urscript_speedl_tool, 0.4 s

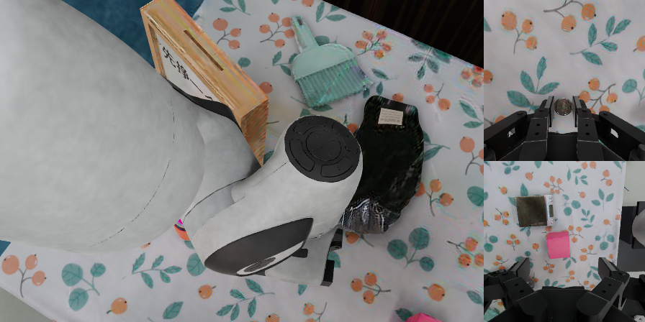R 292 479 6, -3 100 -1, -52 -3 -85, 85. L 64 737 188, -2 100 -2, -99 -1 16, 23. Camera 779, -1 91 40, 100 1 0

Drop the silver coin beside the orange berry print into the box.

speedl(in_tool([0.000, 0.000, 0.000, 0.00, 0.00, 0.00]), a=5) # right
rq_move(0) # right
speedl(in_tool([-0.015, 0.023, -0.212, -0.29, 0.70, 0.39]), a=5) # left
rq_move(254) # left
